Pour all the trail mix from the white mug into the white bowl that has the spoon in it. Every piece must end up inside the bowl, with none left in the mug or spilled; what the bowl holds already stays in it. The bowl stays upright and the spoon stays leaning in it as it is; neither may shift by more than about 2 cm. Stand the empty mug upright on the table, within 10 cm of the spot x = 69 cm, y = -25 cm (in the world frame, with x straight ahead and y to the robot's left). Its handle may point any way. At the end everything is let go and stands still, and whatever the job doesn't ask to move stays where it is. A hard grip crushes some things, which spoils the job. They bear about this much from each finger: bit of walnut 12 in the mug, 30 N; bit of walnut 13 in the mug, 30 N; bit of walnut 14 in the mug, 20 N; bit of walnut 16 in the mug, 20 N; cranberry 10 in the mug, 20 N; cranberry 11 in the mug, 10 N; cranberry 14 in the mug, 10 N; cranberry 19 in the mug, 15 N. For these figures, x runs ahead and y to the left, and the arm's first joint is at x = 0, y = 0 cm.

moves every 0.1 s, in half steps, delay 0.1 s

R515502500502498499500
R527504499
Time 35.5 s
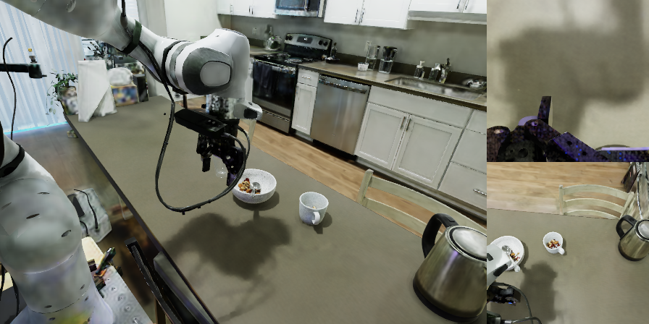C530 R485603404490599490426500568087e408495334

R561508497507492496500
R592510495512488495500
R630516493514482493500
R657520492517478492500
R673526496519474491500
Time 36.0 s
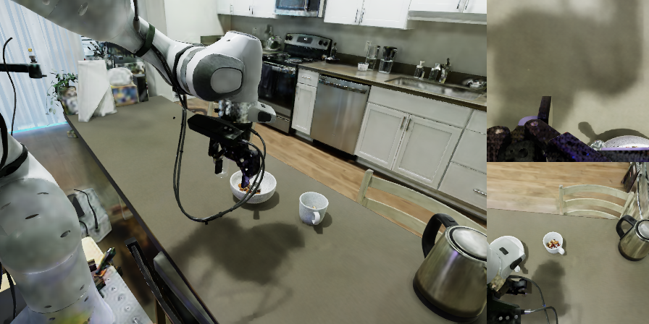C530 R494604403493600495424498564087e411495336

R678532499521474491500
R678538508525472490500
R676544513527468491500
R675552517530464487500
R676558522531462485500
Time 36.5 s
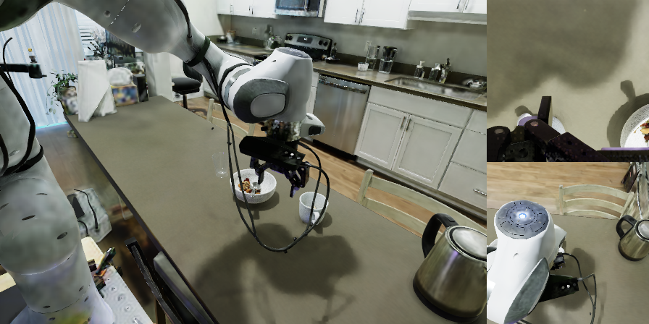C530 R526610402500599512413495549087e428497347

R665570527534458482500
R655578532536456481500
R623582536536456481500
R597580542536460481500
R568566541529466483500
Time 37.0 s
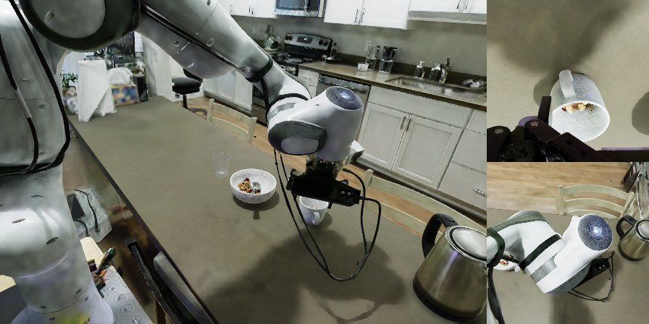C530 R551623406504594534403495524087e446504358

R546550537524474486500
R532526529515482490500
R524508521510490492500
R517498513506496493500
R514494510505498495500
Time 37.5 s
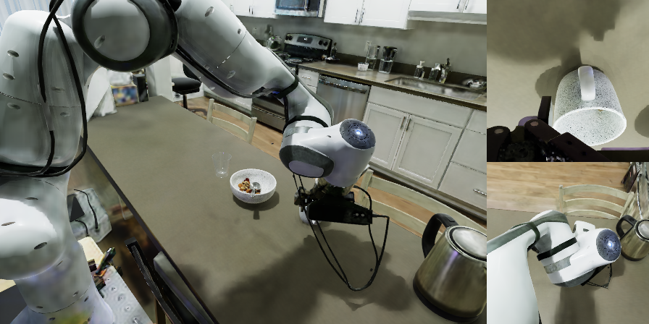C530 R556631410503590544401498510087e456510361

R513494507505500495500
R511496505
R510498503
R506500502
hold
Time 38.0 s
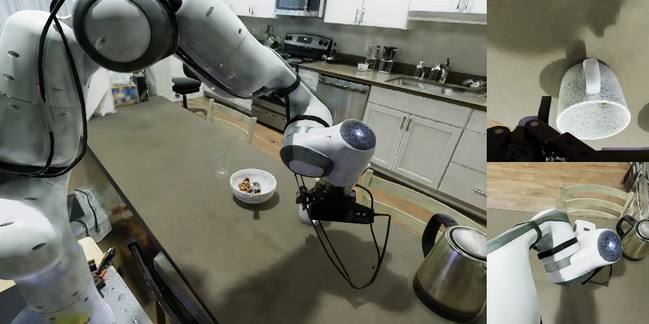C530 R558630411505588546401500510087e456510361

hold
hold
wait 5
R503526503499492502491
R509552506499484502491
R508572517499486502486
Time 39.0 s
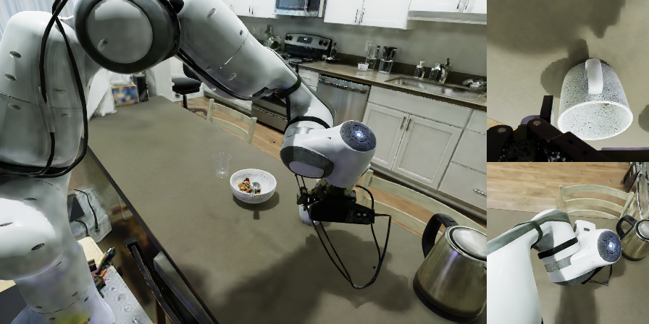C530 R558631411505588547400501510084e457510361

R507584527501488502493
R505570528501492502487
R508552525500496500492
R508528517500498500483
R506510510500500500489
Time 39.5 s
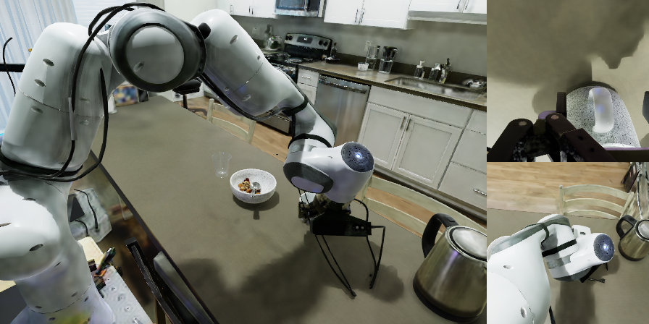C530 R558645415501589546400500503063e464517365

R505500503500500500484
R504498501500500500491
R502498501500500500484
R500500500500500500492
R500500500500500500485
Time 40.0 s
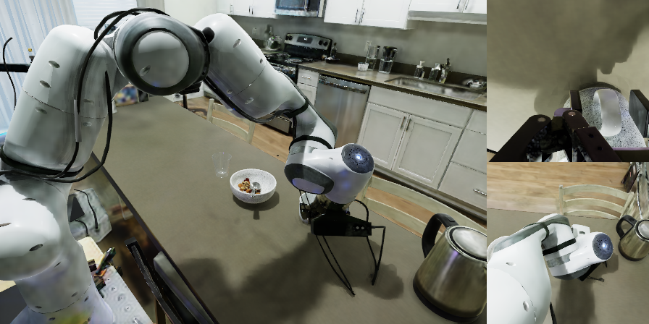C530 R559645416501589547400500503041e465519365

R500502500500500500492
R498502499500500500464
R500502500500500500470
R500500500500500500474
R500500500500500500483
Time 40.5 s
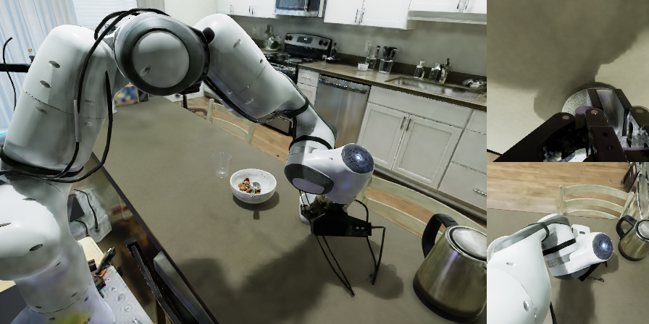C530 R559646416501589546400500503016e465519365

R500500500500500500484
R500500500500500500484
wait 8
R500474500498498499490
R498448501494496498490
R489402503483490495490
R475358508473484493490
R451328520461476490490
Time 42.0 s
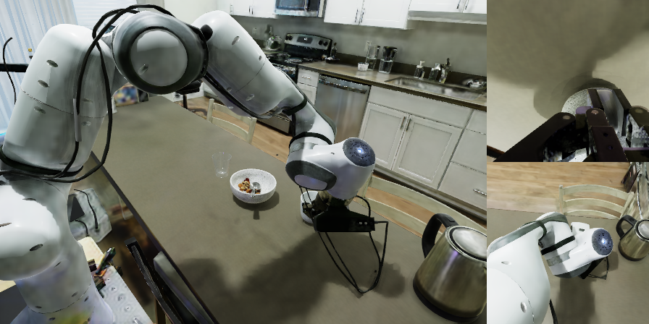C530 R560642416502591542400502499015e463517365

R428316529454470488490
R409336532450466485490
R399362531449464480490
R393396530450464479490
R390420527452464477490
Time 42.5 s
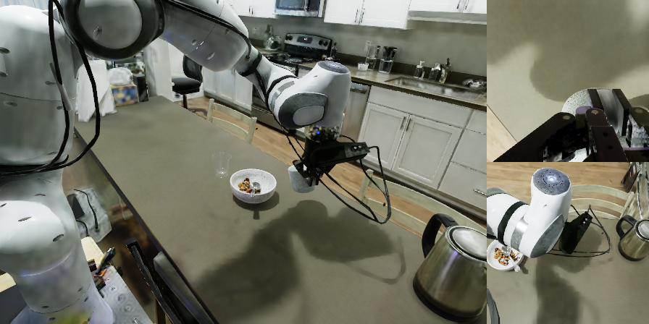C530 R553616424506598519403511477015e449507365

R395444522459466477490
R402458520463468476490
R419470508472476480490
R434476499479484484490
R456480486486492490490
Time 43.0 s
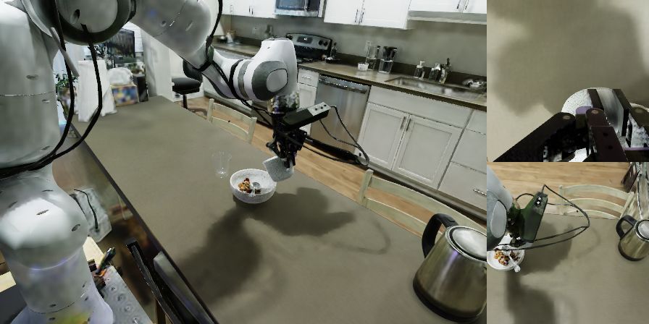C530 R536607435521598497416516448015e437502365

R475480477491498494490
R484480473495502497490
R488480474497504497490
R488480474497504497490
R490480475497504497490
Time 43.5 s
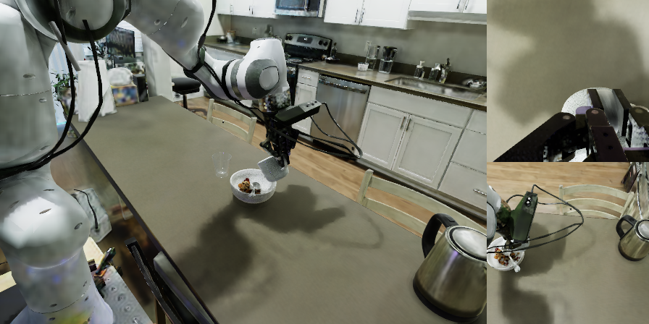C530 R533607436523597494418516444015e435501364

R490480477
R490484483
R492492490
R494498498
R499504504
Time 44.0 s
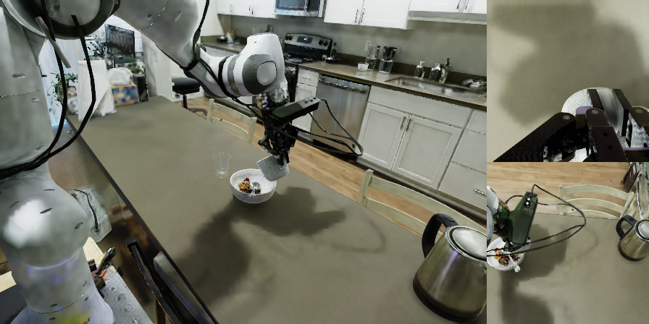C530 R532604432524597493418517446015e433500361

R501506504
R505504503
R505504503
R507504504
R507504504
R505504503
R507502504
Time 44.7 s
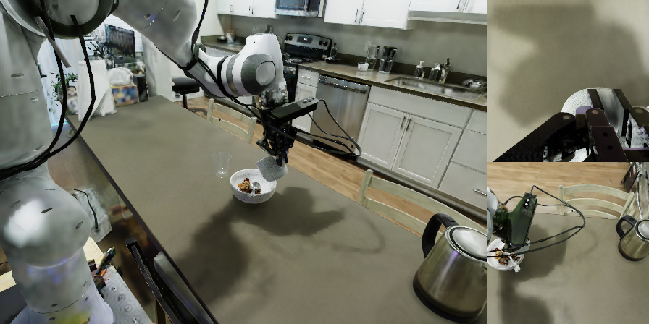C530 R531605432524597493418516446015e433500361

R507500504
R507498506
R507498506
R505498503
R503498503
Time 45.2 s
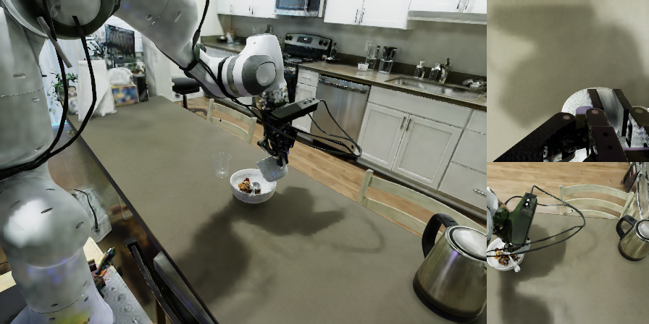C530 R531605433524597492418516446015e433500361

hold
hold
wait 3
R496500501495500495490
R493500504490500489490
R487500511480502480490
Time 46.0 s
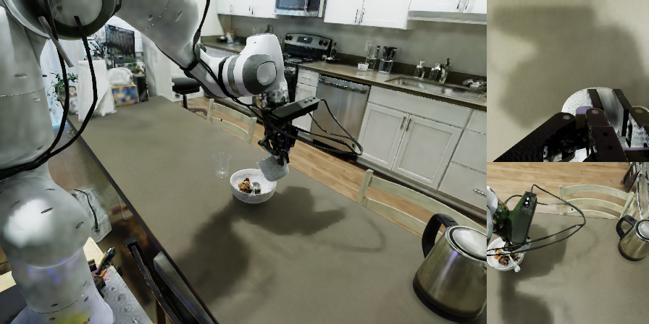C530 R532605433525597492418517445015e434500362

R476502519474502474490
R466506526465502466490
R462506533461502461490
R461508537457502458490
R465508538458502456490
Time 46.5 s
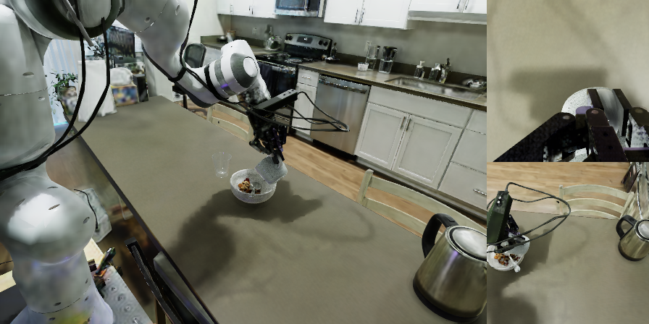C530 R528605436543586474422521441015e432501367

R469510539458502456490
R471512538458502456490
R474512535461504461490
R476510535464504464490
R480508530469502467490
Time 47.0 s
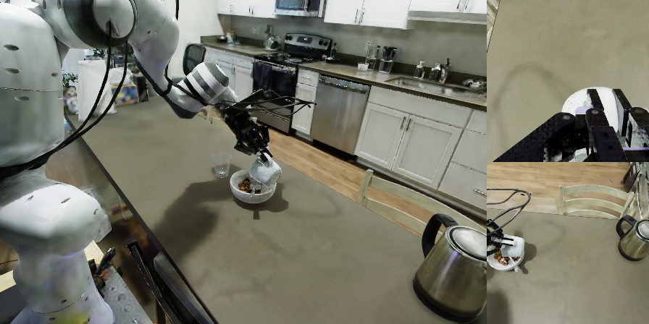C530 R521607442563562454428525435015e431507379

R482504528473502470490
R484502523474502473490
R484500521474502474490
R482500520476502475490
R482500520476502475490
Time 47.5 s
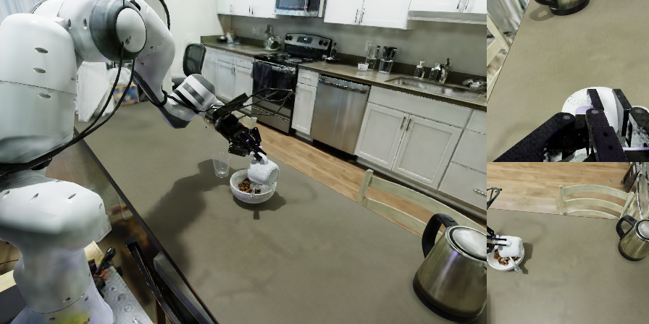C530 R518608447572542445433525431015e429514391

R480502520476502475490
R480502520476502475490
R480504520474502474490
R480504520474500474490
R480504520474500474490
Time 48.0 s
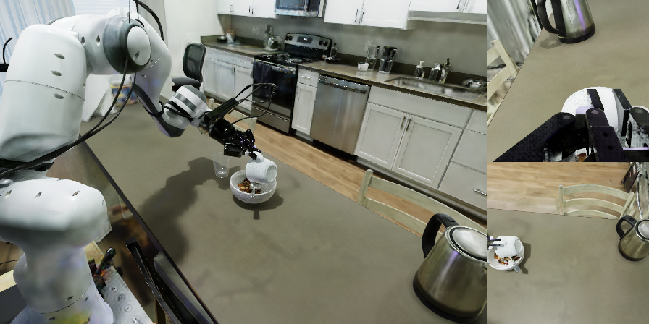C530 R514608451577524441436524427015e427522400

R480504520476502475490
R485504517479502476490
R488502513483502479490
R494500507487502486490
R498498501490502491490
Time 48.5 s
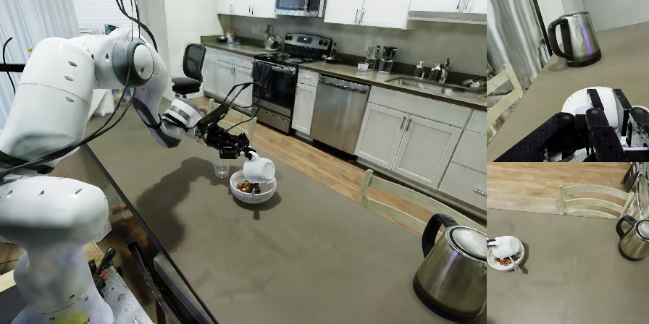C530 R511609454579508439439523424015e425531408

R501494496493502494490
R502492494495502495490
R500492494495502497490
R498494493
R497498495
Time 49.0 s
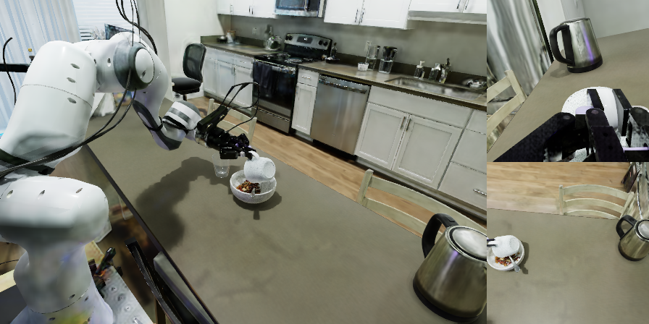C530 R511609455579504438440524424015e424534410

R497500497
hold
hold
hold
hold
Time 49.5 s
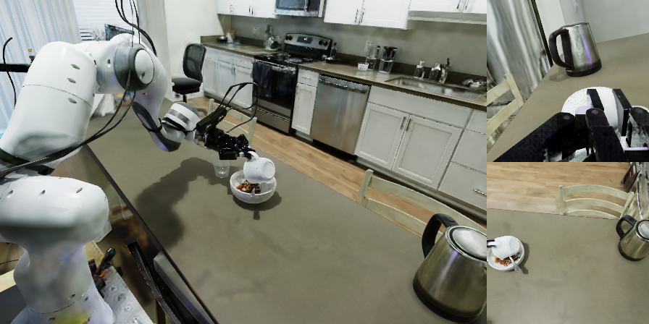C530 R510609455579502438440523424015e424534410

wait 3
R507494496505500505490
R513490489510500511490
R522484481518500517490
R530482473526500526490
R537482460535500534490
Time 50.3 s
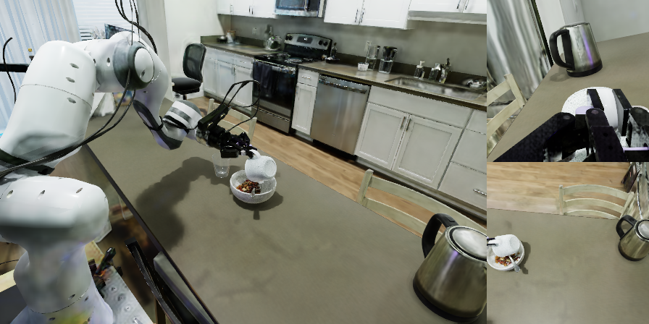C530 R512607455579504438439524424015e425532408

R541484447539502541490
R544484435546502547490
R546484429550502553490
R547486425558504556490
R548486422561504559490
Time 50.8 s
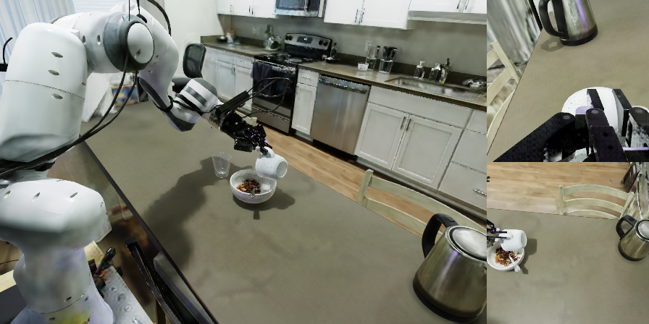C530 R523603449574529440433525430015e430520398

R548488422565508559490
R547490423566510557490
R544494427567514553490
R544496433568516549490
R547506438569520545490
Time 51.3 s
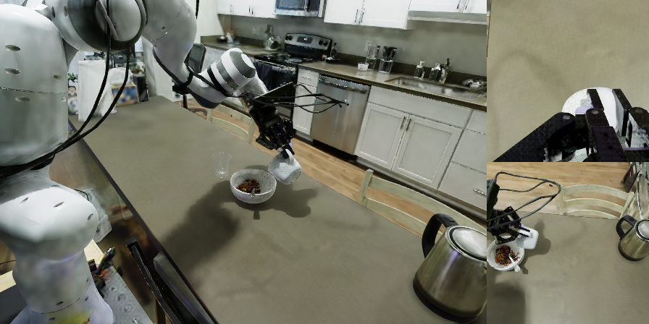C530 R538600434549574455419521446015e436507376

R551512441570524541490
R557526441571528537490
R563534442570532533490
R571548444569534529490
R578558446570538525490
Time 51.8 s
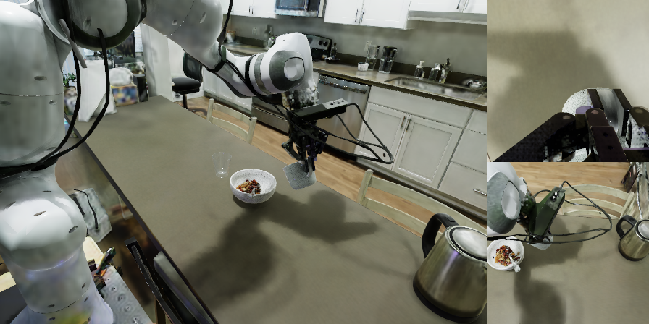C530 R550604419520596482406514468015e442504366

R587574453569540520490
R597584453568544518490
R602596459567544513490
R606600466565546511490
R598608480559542505490
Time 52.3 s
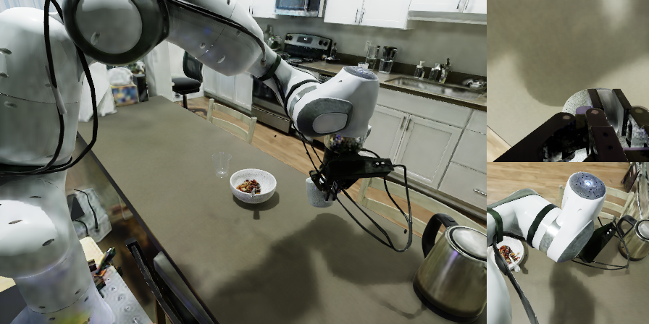C530 R563619406504598519400504496015e454509362

R592614489551538503490
R572602500537530499490
R558588507528524497490
R544562512519518497490
R538542512516514496490
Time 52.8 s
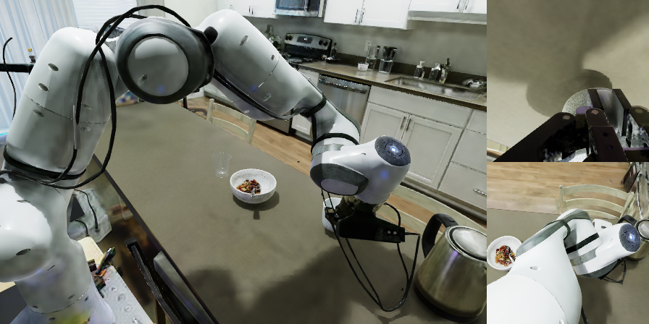C530 R573641402504591541401499512015e469520360

R532522511512512495490
R530512506510512494490
R524506502507512496490
R521504499507512496490
R521504499505512495490
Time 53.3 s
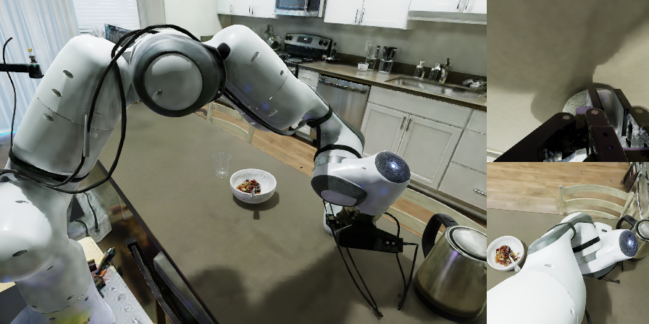C530 R575645403504590544401498513015e473524360

R519504499505512495490
R519504497505512495490
R518504496505510497490
R514502495505508497490
R509500496504506499490
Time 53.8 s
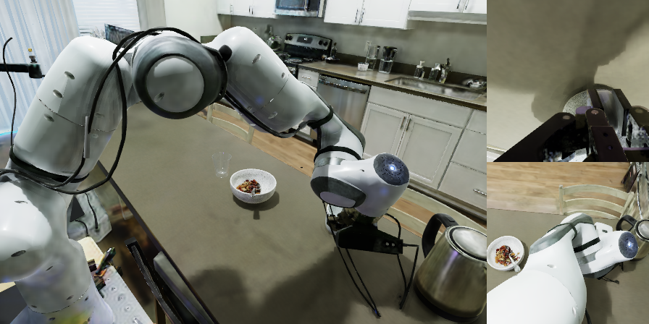C530 R576646403507589545401500516015e473524360

R507500498
hold
hold
hold
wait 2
R499498502500500500540
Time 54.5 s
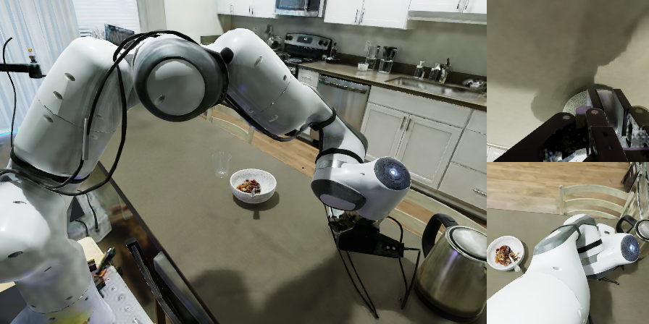C530 R577646403508588546402500518015e474524359

R499496502500500500540
R497488495498500499540
R495482488498500499540
R489460470498500501540
R484438450498500501540
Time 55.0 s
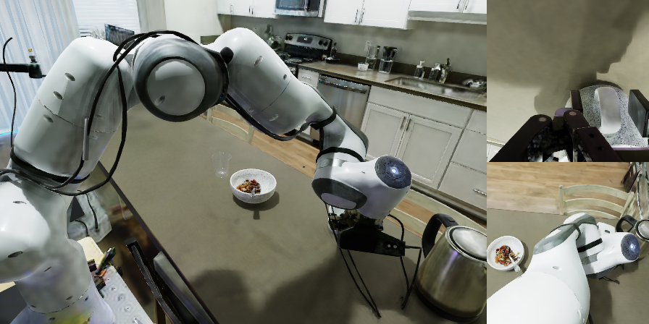C530 R578645403509588547402500518048e473524358

R477418424498498501535
R463406405499498504526
R452416400498496506517
R444428405496496507508
R445456434496496507500
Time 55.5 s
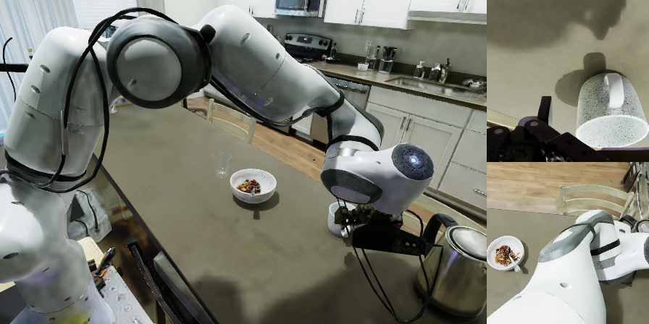C530 R581631392512587547402503520087e469518354

R448480462496496507500
R451496481496496507500
R456504488496494509500
R461502490496496507500
R464500488496496507500
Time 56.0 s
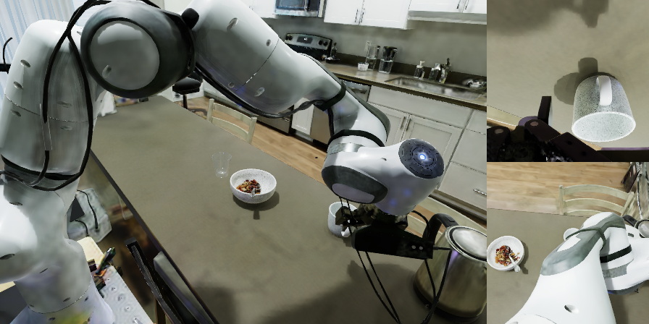C530 R578628387511587548402502519087e466515352

R470496490497498505500
R478494490
R487494495
R497496497
hold
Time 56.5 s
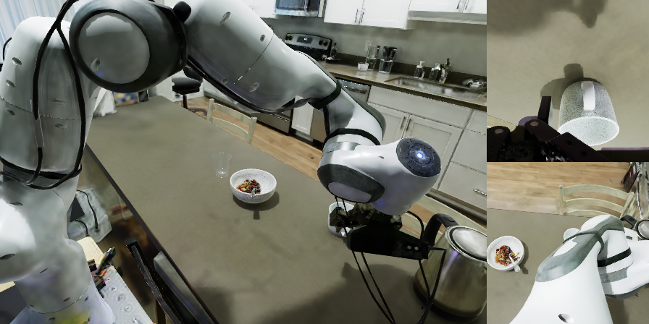C530 R574627385508588547401500517087e464513351

R503502503
R503504503
R506504502
R506504500
R506504500
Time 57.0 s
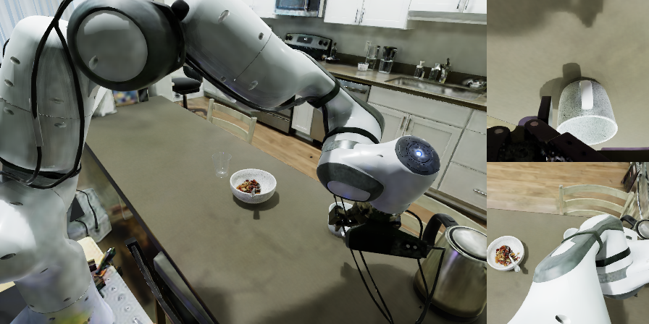C530 R573627385508588546402500518087e463513351

R506504500
R506504500
R506504500
R506504502
R506504502
R506502502
R506502502
R506500502
R506498502
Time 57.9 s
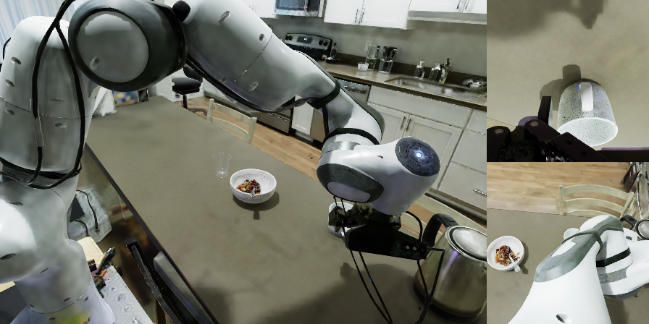C530 R573627385508588546402499518087e463513351

R506498502
R504500501
hold
hold
hold
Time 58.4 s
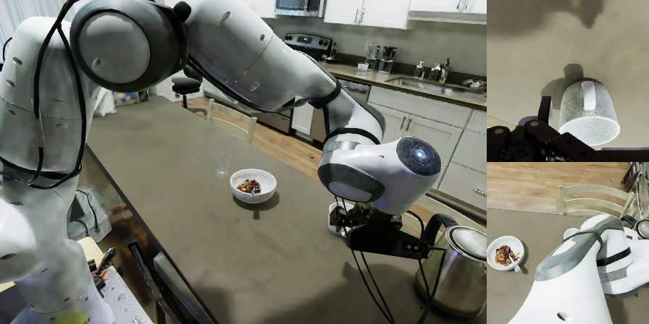C530 R574627385508588546402500518087e464513351

hold
hold
hold
hold
hold
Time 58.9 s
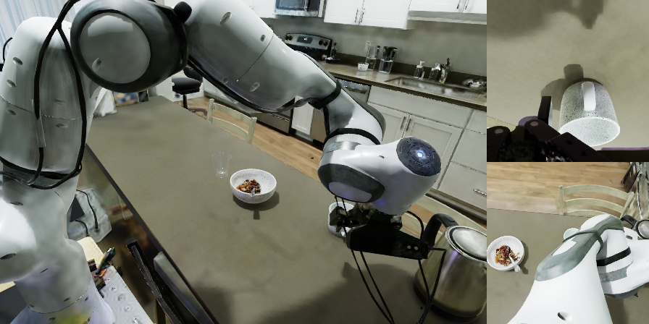C530 R574627385508588546402500518087e464513351

hold
hold
hold
hold
hold
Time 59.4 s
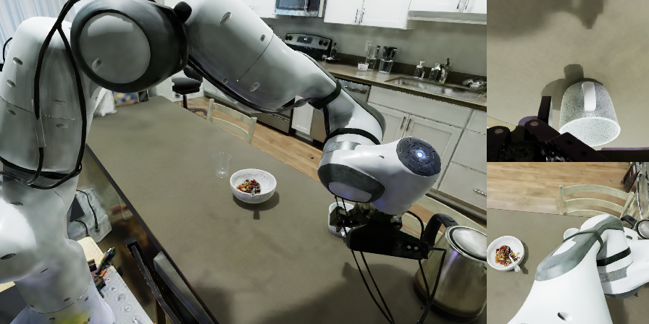C530 R574627385508588546402500518087e464513351

done
